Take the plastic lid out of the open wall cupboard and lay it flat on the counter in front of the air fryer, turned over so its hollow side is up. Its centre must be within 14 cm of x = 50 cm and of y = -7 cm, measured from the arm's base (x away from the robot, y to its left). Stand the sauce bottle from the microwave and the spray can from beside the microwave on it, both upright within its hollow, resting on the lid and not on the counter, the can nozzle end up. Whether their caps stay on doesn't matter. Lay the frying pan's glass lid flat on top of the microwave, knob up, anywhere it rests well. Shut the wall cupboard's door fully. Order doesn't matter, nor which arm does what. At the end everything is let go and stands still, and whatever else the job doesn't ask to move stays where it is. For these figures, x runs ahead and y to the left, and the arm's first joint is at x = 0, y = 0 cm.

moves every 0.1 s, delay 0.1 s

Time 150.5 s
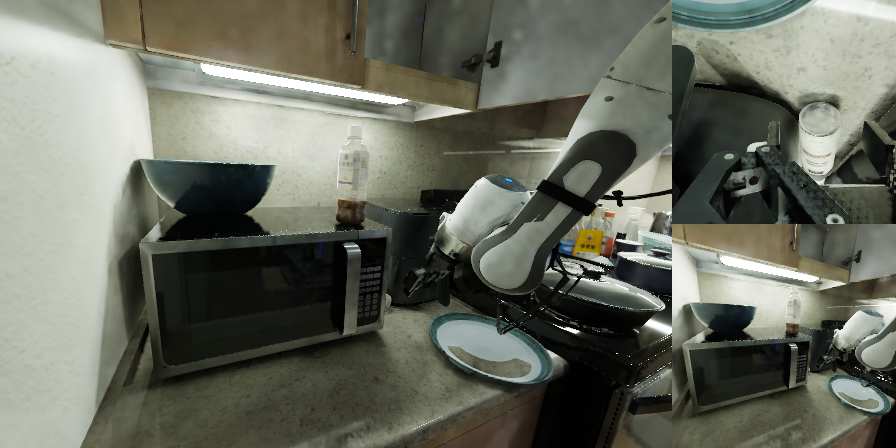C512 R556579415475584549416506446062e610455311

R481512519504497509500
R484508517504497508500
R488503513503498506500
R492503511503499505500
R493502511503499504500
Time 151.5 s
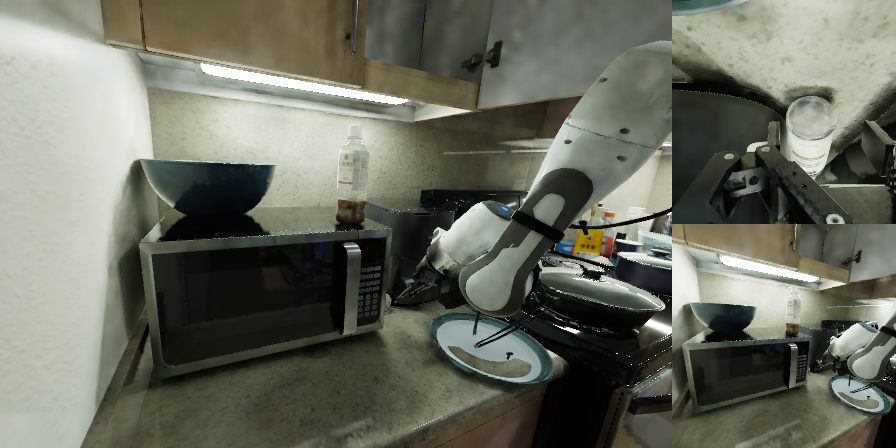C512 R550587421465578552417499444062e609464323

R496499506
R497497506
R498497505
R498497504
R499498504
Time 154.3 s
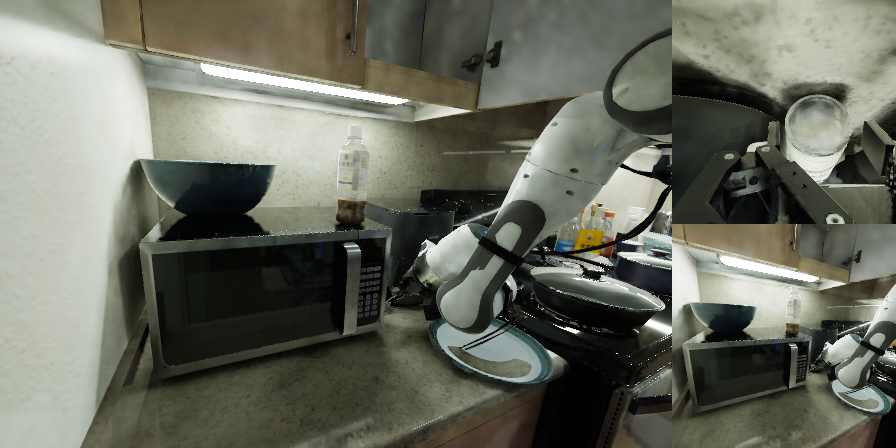C512 R543595430461573556417498444062e603476332

R495507506
R495508505
R496509506
R497509506
R498507506
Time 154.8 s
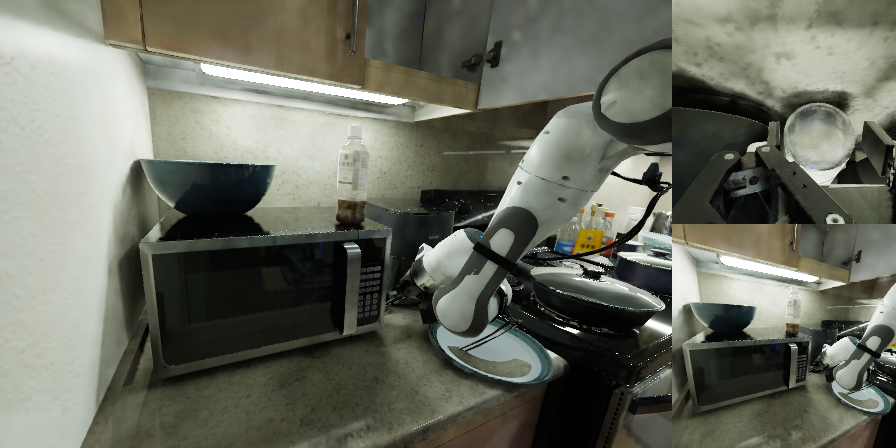C512 R542598431460573556417498444062e602478333

R499504505
R499502505
R500500505
R500500505
R500500505
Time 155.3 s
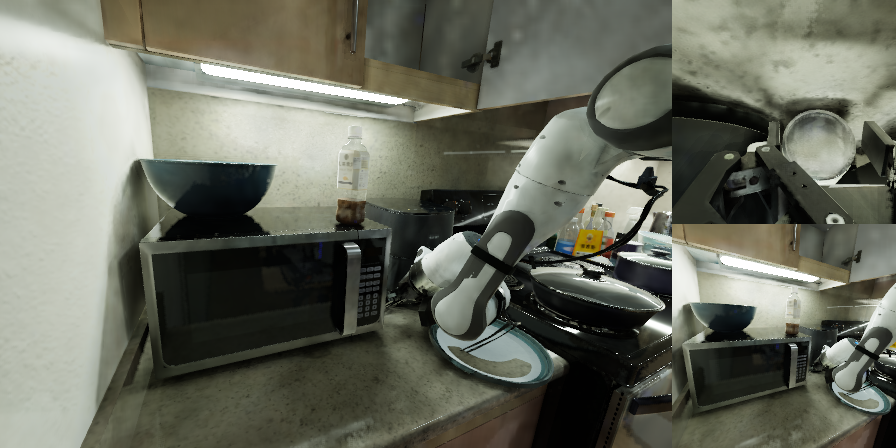C512 R541599431460573556417498444062e601479334

R500500505
R500500505
R500500504
R501500503
R502500502
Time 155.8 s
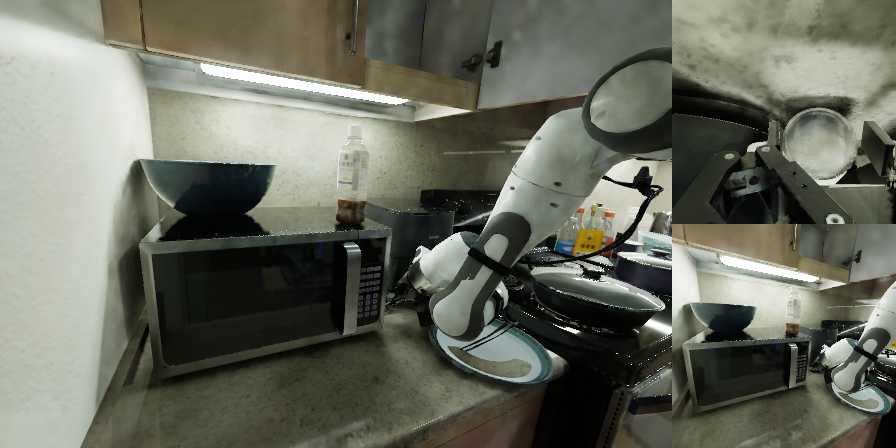C512 R541599432461573557418500443062e600480334

R502500501
R502500501
R502500501
R502500501
R502500501
R502500501
R502500501
R502500501
R502500501501501500460
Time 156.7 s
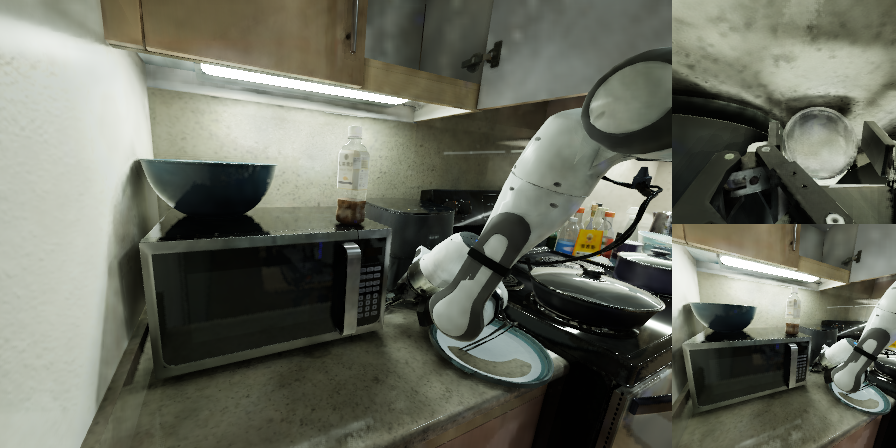C512 R541599432461572557417499444062e599480334

R502500501501500500460
R502500500501500500460
R499500499500500500460
R499500499500500500460
R499500498500500500460
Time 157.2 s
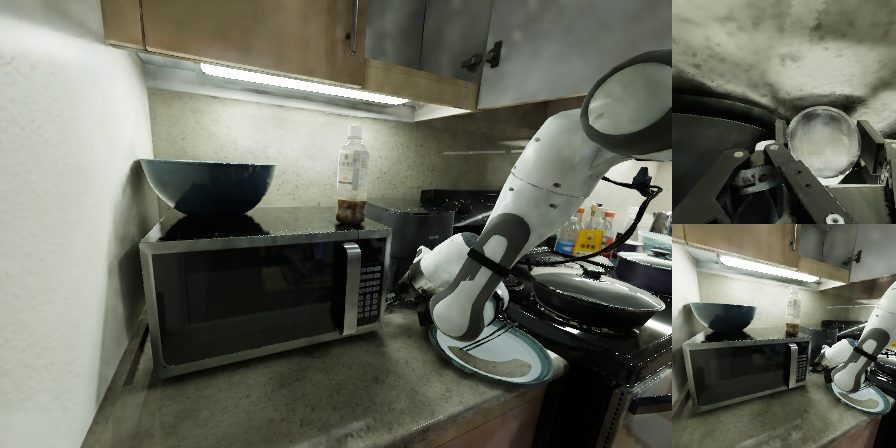C512 R541599433461572558417500444053e599480334

hold
hold
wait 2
R507500486499500499490
R516499473497500498490
R523499461496500497490
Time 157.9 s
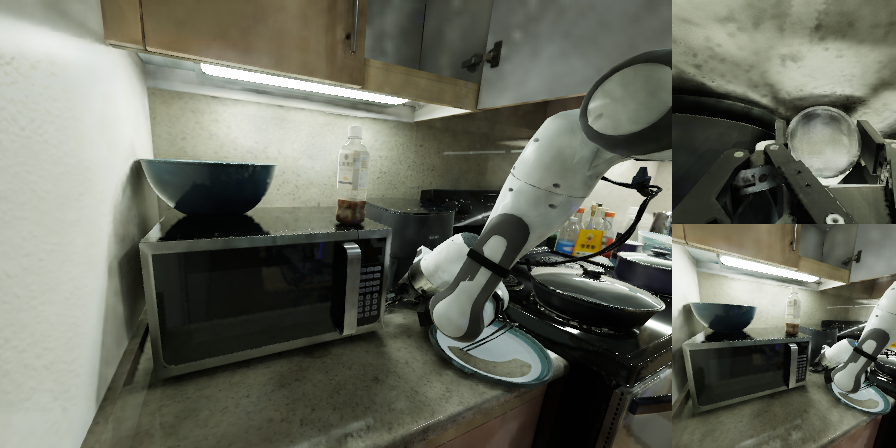C512 R542599433461571558417500445053e599479333

R527498449492501495490
R529497440489503493490
R528496435487504492490
R525495430483506490490
R521494428480508489490
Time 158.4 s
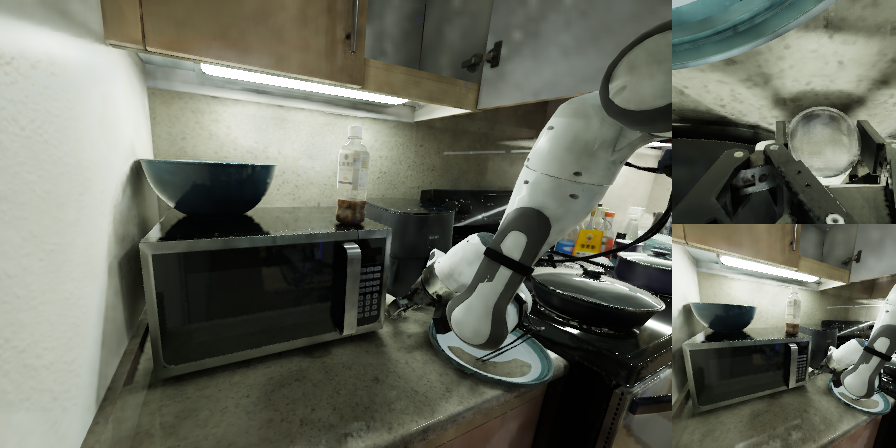C512 R550599420467577555415500448053e599472327

R517493432480507490490
R514493431479508490490
R515494430478508489490
R514495428476509489490
R513495426474510489490
